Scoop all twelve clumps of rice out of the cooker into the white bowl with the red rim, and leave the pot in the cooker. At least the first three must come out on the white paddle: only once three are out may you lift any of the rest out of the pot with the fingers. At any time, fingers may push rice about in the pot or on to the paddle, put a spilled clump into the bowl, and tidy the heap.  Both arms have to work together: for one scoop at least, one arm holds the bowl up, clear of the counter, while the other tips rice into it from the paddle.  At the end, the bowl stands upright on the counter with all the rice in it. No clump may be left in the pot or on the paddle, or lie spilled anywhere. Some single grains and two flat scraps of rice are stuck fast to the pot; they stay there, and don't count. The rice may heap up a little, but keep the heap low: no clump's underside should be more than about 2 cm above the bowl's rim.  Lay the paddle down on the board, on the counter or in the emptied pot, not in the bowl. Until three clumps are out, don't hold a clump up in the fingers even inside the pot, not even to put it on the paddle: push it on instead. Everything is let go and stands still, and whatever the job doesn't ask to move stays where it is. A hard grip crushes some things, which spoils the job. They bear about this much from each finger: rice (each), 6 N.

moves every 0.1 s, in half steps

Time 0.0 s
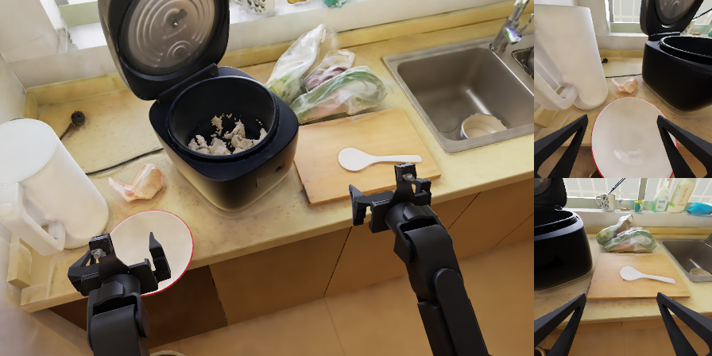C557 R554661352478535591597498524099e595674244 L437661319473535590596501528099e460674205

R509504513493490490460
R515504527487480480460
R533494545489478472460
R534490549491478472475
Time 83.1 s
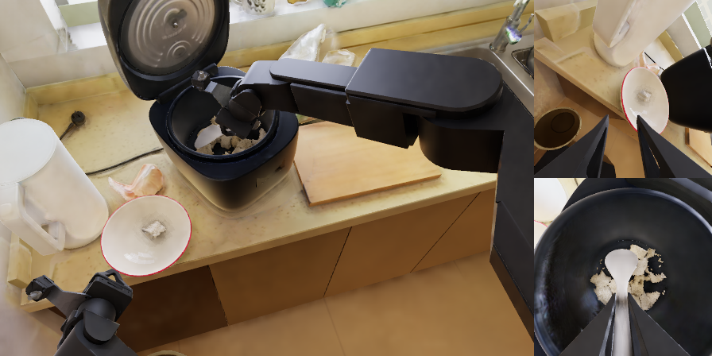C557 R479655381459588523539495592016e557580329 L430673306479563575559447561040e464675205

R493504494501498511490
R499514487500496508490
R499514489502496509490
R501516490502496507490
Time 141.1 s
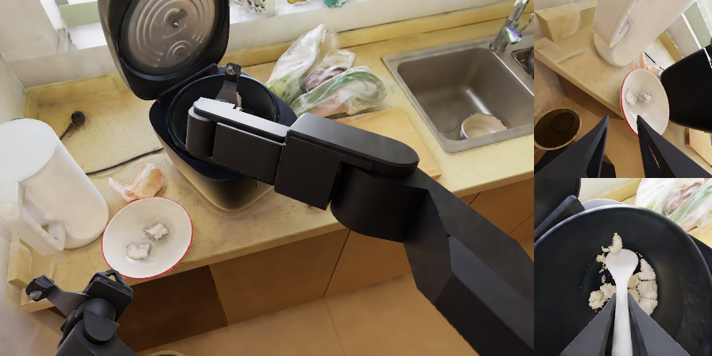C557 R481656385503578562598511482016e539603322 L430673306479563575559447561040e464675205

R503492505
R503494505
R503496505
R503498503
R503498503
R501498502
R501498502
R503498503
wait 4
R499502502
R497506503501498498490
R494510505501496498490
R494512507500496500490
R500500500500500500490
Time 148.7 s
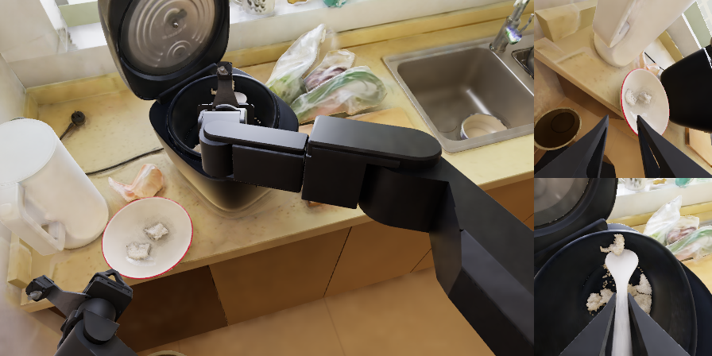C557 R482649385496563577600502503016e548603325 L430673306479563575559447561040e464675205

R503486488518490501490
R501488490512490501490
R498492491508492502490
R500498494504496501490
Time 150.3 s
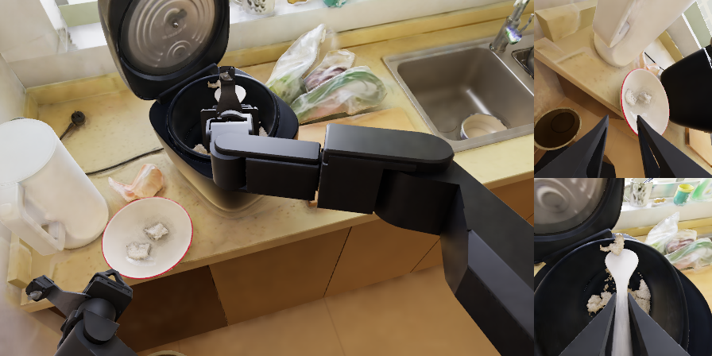C557 R482647384491555583600503509016e552606325 L430673306479563575559447561040e464675205

R494500507499506512490
R488500505496508515490
R488494507494508515490
R500500500500500500490
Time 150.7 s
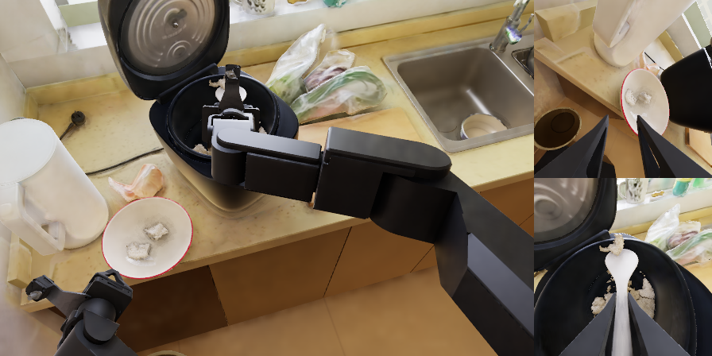C557 R482647384490557582599511504016e553609325 L430673306479563575559447561040e464675205

R500500500500500500490
hold
R499494502
R498496501
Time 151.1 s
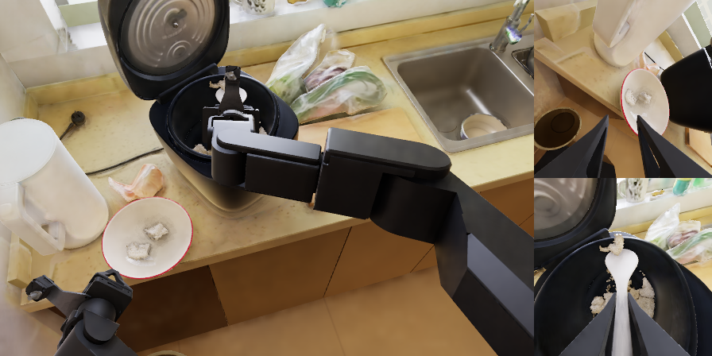C557 R482648384490557582599511504016e553610325 L430673306479563575559447561040e464675205

R498496501
R494490505496504505490
R491482510493506510490
R489484516495506509490
R488488513500506506490
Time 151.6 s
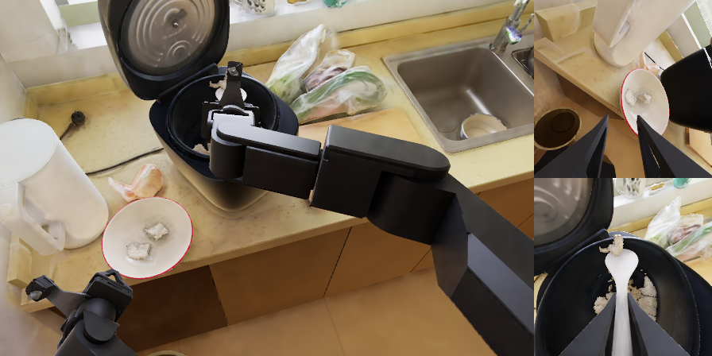C557 R482648385490560580599515501016e552610324 L430673306479563575559447561040e464675205

R488494511505504504490
R488498507510502503490
R488496505506500502490
R487490501
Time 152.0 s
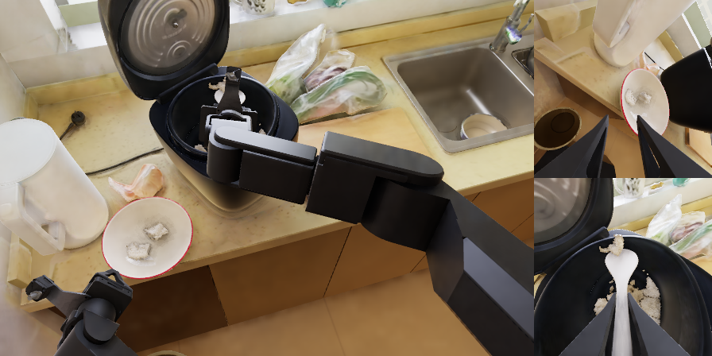C557 R481650385490558581599516500016e551612323 L430673306479563575559447561040e464675205

R491486504
R489486501
R491486502
R489486501
R500500500500500500490
hold
hold
R499496502
R498496501
R499496502
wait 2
R499488498503502505490
R498476493506504508490
R500470494509496511490
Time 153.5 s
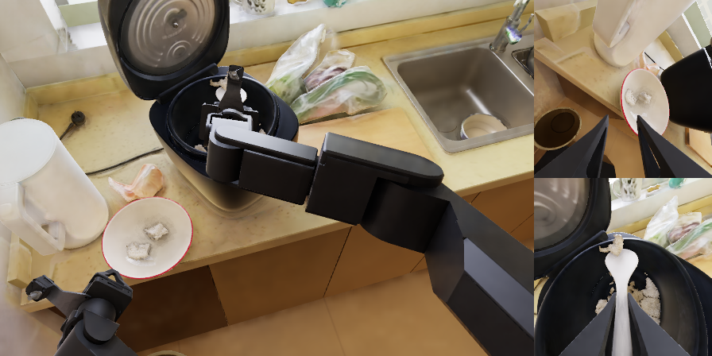C557 R481647385490556582598519499016e552613323 L430673306479563575559447561040e464675205

R502478492511486514490
R514486494511482512490
R527502493508484509490
R519504491510482507490
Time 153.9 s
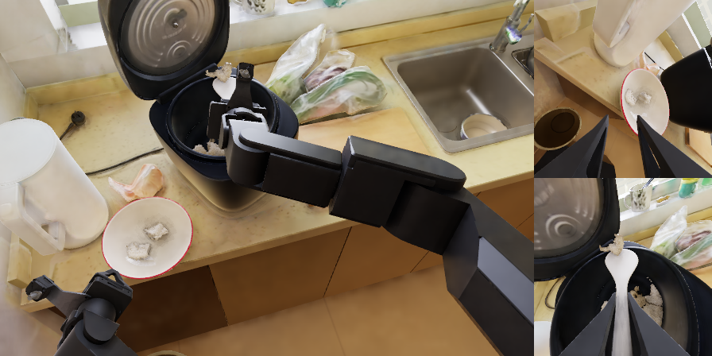C557 R483643385477548585596526512016e561617324 L430673306479563575559447561040e464675205

R512502489512482508490
R513510491511484505490
R515512492511484505490
R516512494513484504490
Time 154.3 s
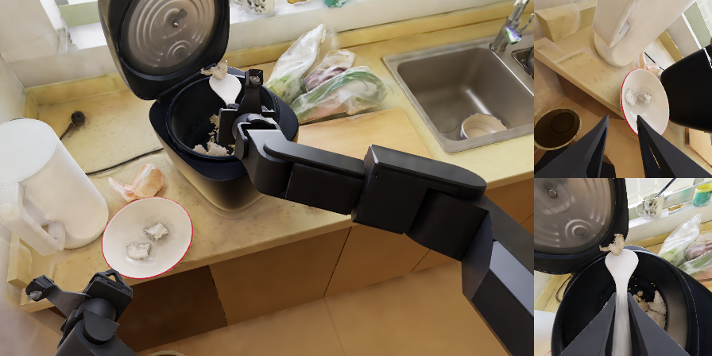C557 R484643384464538585592529526016e570620323 L430673306479563575559447561040e464675205

R517514492513484504490
R517514492510482503490
R515512490506480502490
R517506492506480500490
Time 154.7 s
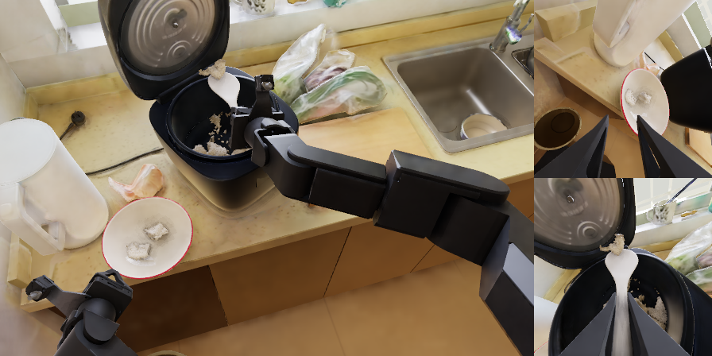C557 R486643384452530582587529540016e578622323 L430673306479563575559447561040e464675205

R515502492504480499490
R512506493501488498490
R507506496e514508496
R498504493e504510495
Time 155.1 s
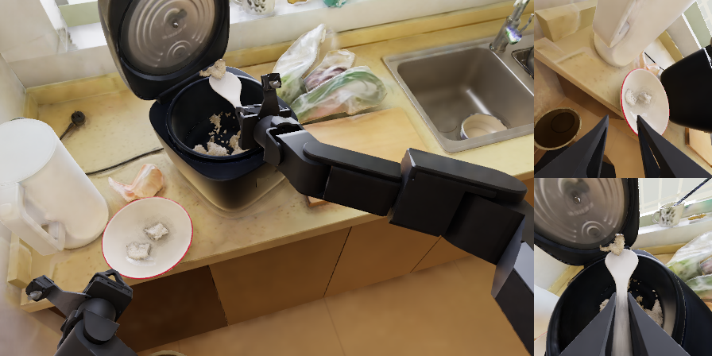C557 R488643384447529580585527546016e583621323 L430673306479563575559447561040e464675205

R498506491
R496508491
R496506491
R496504493
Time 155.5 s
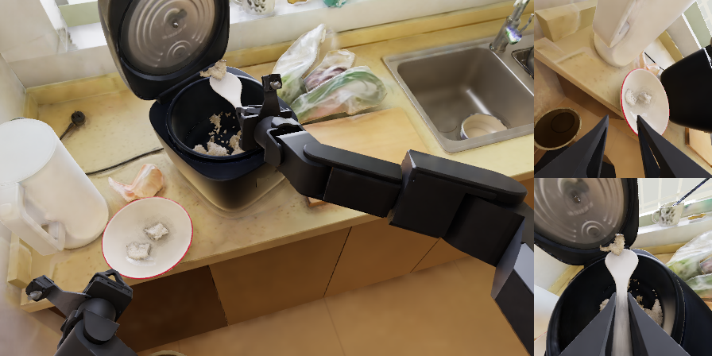C557 R488643383447529580584528546016e584622322 L430673306479563575559447561040e464675205

R497504495
hold
hold
hold
hold
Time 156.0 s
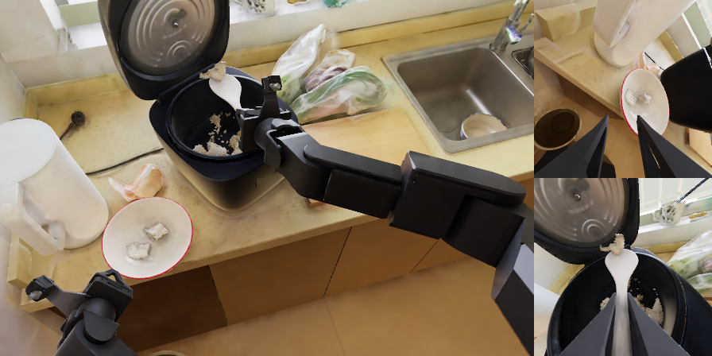C557 R488644383447529579584528546016e584622322 L430673306479563575559447561040e464675205

R500488485496490499490
R502474471491480495490
R511470455497466497490
R516470453504460499490
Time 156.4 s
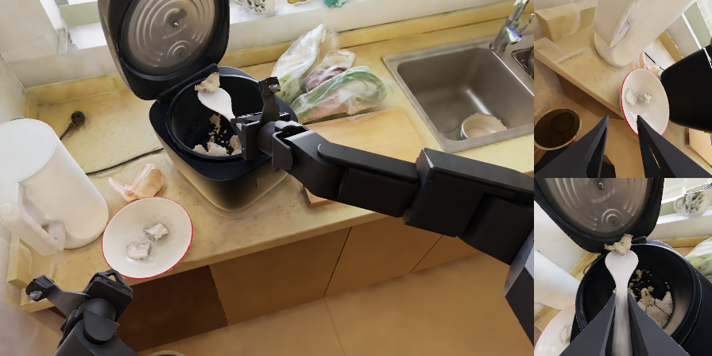C557 R486642374433534566574530560016e590620322 L430673306479563575559447561040e464675205

R507482440505466497490
R491490424502470499490
R476488412504468501490
R478492410502470501490e517512490
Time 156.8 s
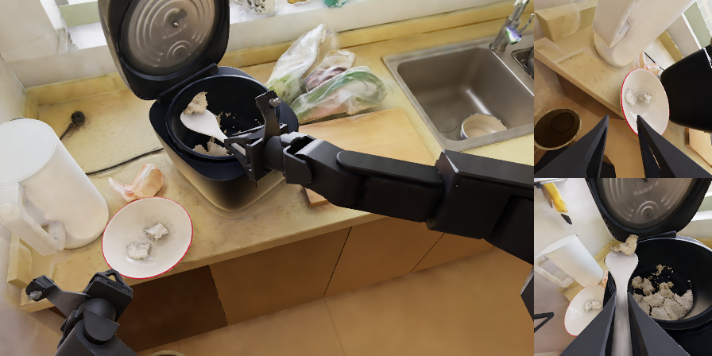C557 R483640358419533549558529576016e596619321 L430673306479563575559447561040e464675205

R488504418501474498490e515516490
R487510415500474500490
R485520421502478499490
R486532427501482496490
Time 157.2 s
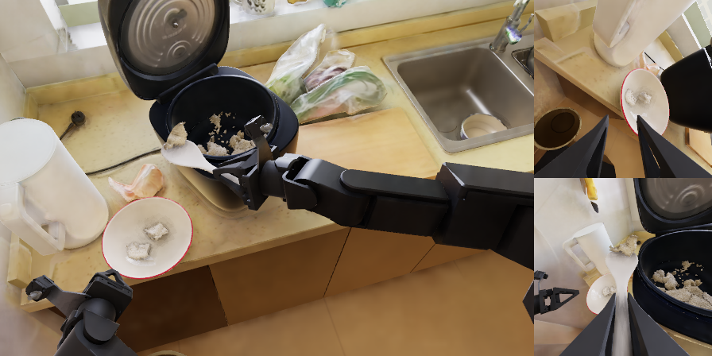C557 R479641342412532535544529585016e597622320 L430673306479563575559447561040e464675205

R485556429499486496490
R482564434499490496490e485544481
R479572438497494495490e477552479
R475572436494494498490
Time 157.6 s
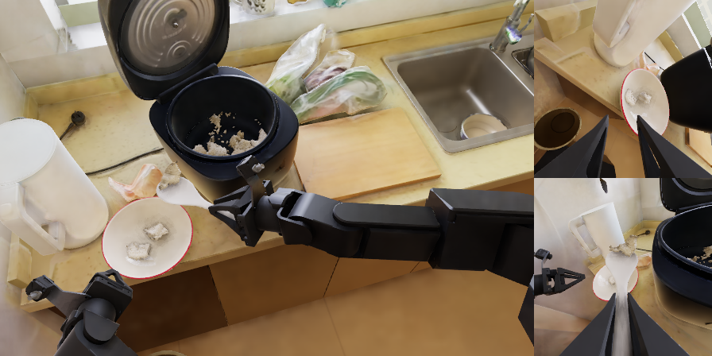C557 R476653331411534530540529587016e595629317 L430673306479563575559447561040e464675205

R477570443497494497490
R479574450498498493490
R481578459503496482490
R481580463510492474490
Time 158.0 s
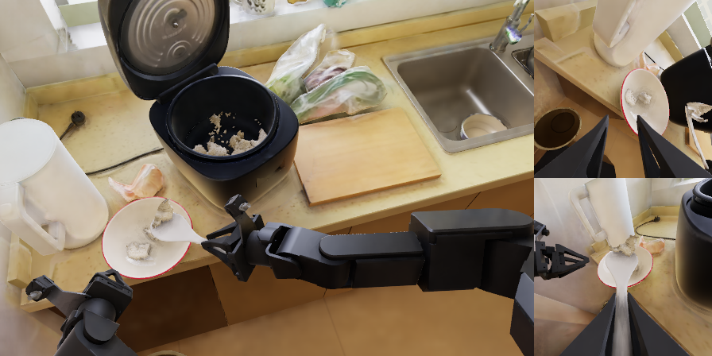C557 R473666320412540527539525589016e590635314 L430673306479563575559447561040e464675205

R487562488518492459490
R491548504521492450490e442468529
R480500513507492454490e435450537
R476478512486500454490
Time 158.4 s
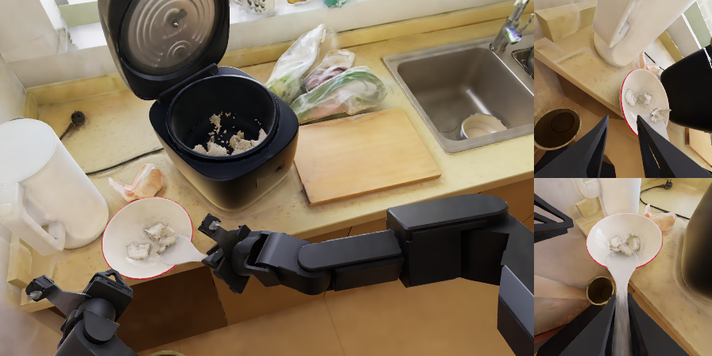C557 R472675318430567523539509591016e579630318 L430673306479563575559447561040e464675205

R470470510472506459490
R466472511466512465490
R463474519465520469490
R462472522465524471490
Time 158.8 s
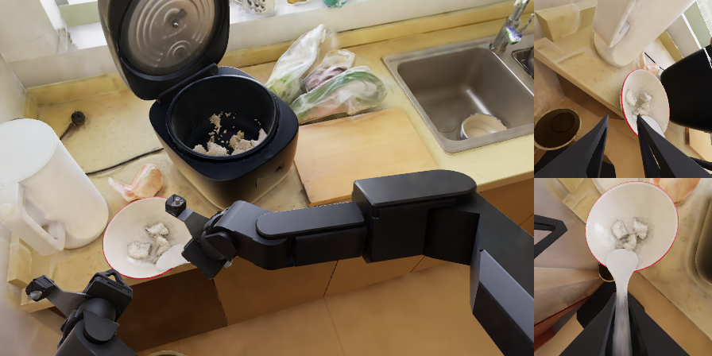C557 R467671316453588506550522584016e565622322 L430673306479563575559447561040e464675205

R462468524462530479490e430482496
R461462528465536484490e437486494
R463452527467536486490
R464440525471532485490
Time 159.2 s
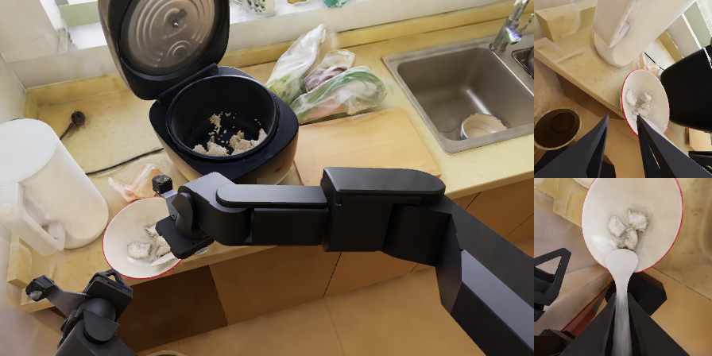C557 R462665317465593488571534562016e553618322 L430673306479563575559447561040e464675205

R472396533491518489490
R482368532509504492490
R493356531517498492490
R494358521517494492490e480352519
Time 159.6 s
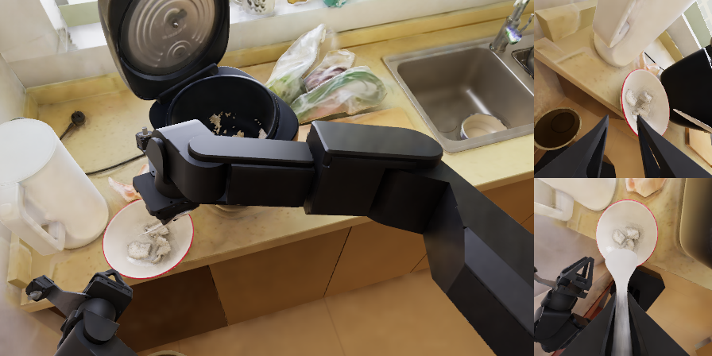C557 R460642322472595489576529558016e547600325 L430673306479563575559447561040e464675205

R511376532518490489490e496350513
R534384562527492485490
R564420589523496484490
R586450612521498483490
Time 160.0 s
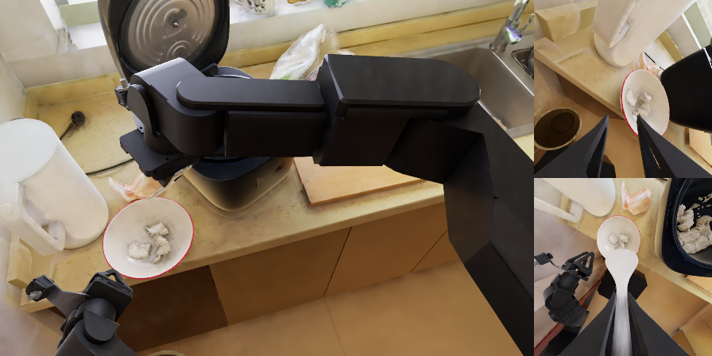C557 R466623330481598499571515569016e550577327 L430673306479563575559447561040e464675205

R600466623520502483490e571416506
R595460623521502483490e563412497
R561462584518504489490
R527480543509508496490
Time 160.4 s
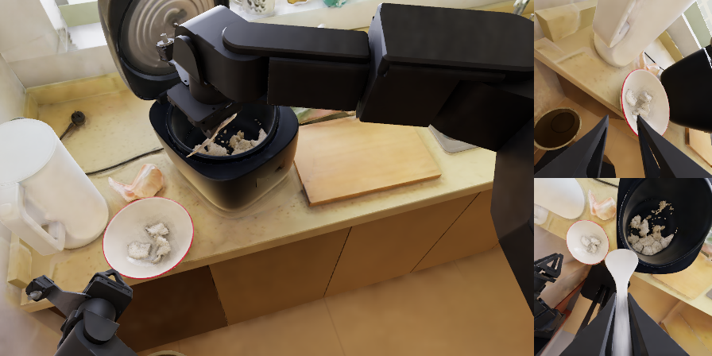C557 R480618347489599508571502571016e560566328 L430673306479563575559447561040e464675205

R507496512
R504498509
R504496509
R504496509
R503498505
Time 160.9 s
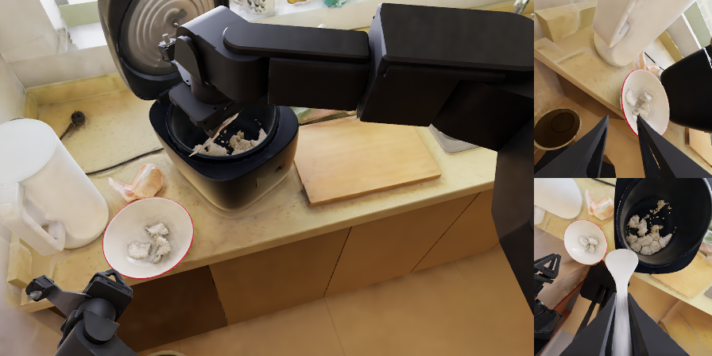C557 R480619347490599509571501570016e560565328 L430673306479563575559447561040e464675205

R501496504
R501496504
R501494504
R501494504
R499496502
hold
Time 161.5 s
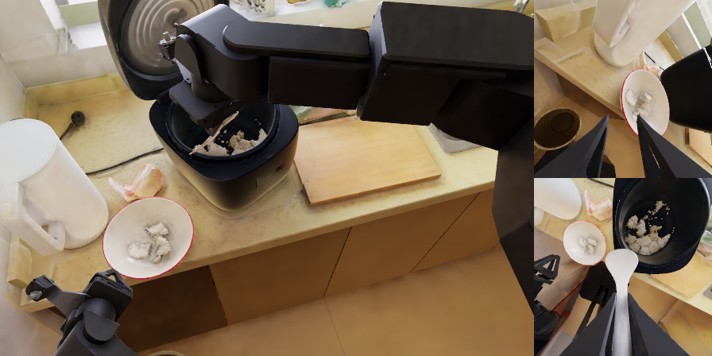C557 R480618348490599509571501570016e561565327 L430673306479563575559447561040e464675205

hold
hold
R526500510505502506490 L507482504503504503530
R554500522509504511490 L516462509506508508530
R580502527509504513490 L519446512509508511518
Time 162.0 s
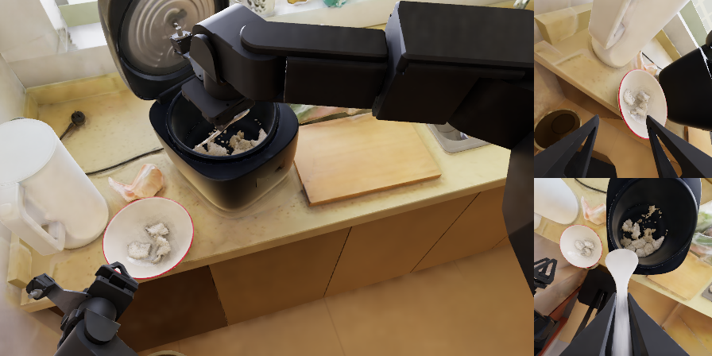C557 R486617351486598515573500569016e567565328 L431670306479561576561448559068e464675206

R582506526509506513490e597494503 L526444518509510511500
R573510515509502513490e588494498 L528442525509510513500
R574510511508500507490 L531442528509512513500
R575500522511502512490 L537446531507514510500
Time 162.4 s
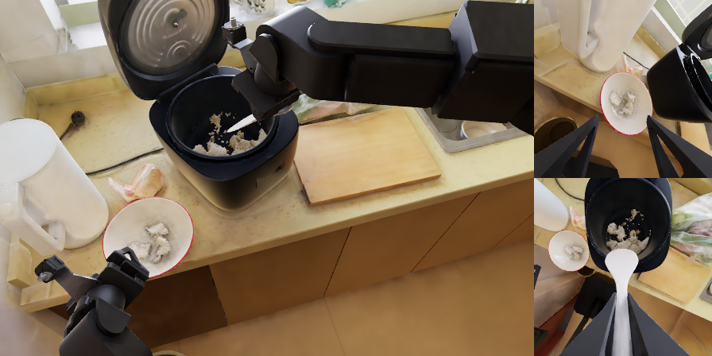C557 R500618357479595523575501566016e584565328 L437661310480557580569450553069e463675210

R575504522511504514490 L538448534505512512500
R572508517509504513490 L539448536505512512500
R568522516507500512490 L546450542505514510500
R568532516507500512490 L548454543502514509500
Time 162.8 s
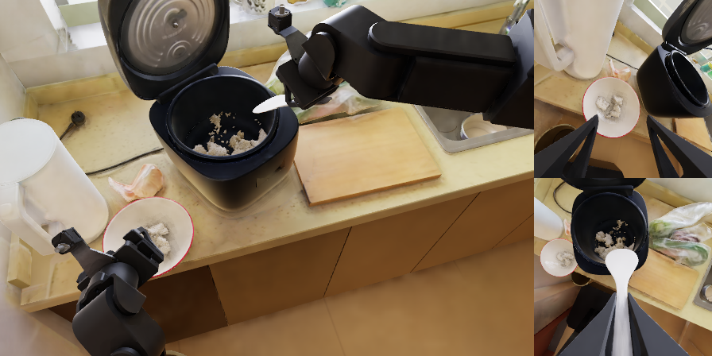C557 R513617364470590533576501565016e600568325 L443653317481555581577457547069e460674218

R572534519507502512490 L549458546502516509500
R569534522509502513490 L553462553500516506500
R564538523511500514490 L553472555496514507500
R563542520509500513490 L556472560494516507500
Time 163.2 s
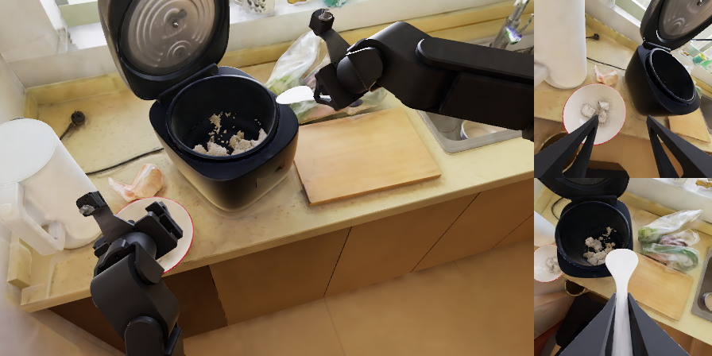C557 R524621369463583541576502565016e612573322 L450646324485555582583462541069e459672229

R567544521507502512490e567554469 L554476559491518508500e485476575
R567542526509502513490e563552468 L551478563491516508500e480472577
R566544525509502513490 L547482561491516510500
R547530516505504506490 L544486563488516511500
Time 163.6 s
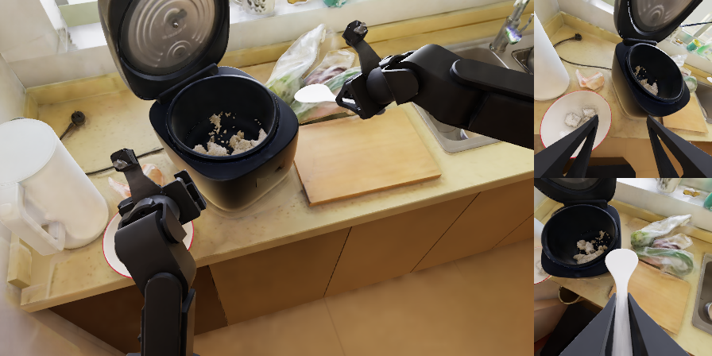C557 R534627374455575548575502566016e624581316 L460641335491559581589469533069e456667243

R527516506 L541490566484516512500
R504506499 L547488568485518510500
R501508496 L545490569485518510500e483450579
R501508496 L542496570483518510500e480444575
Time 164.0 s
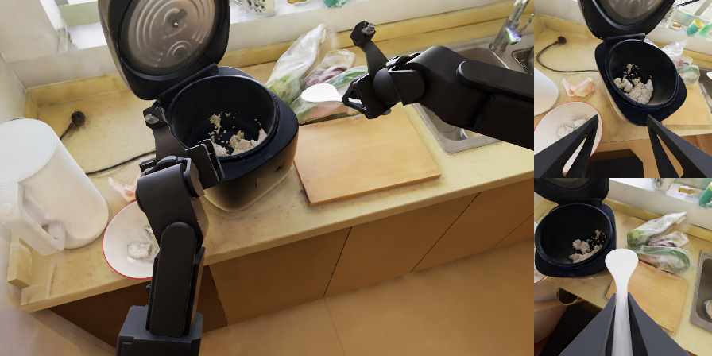C557 R537628376456575549576503565016e625582315 L469638349496567575595480523069e453658259

R501508496 L534498570482518513500
R501508496 L520504562480514511500
R501506496 L517510555481514509500
L522508554481514507500e484444554
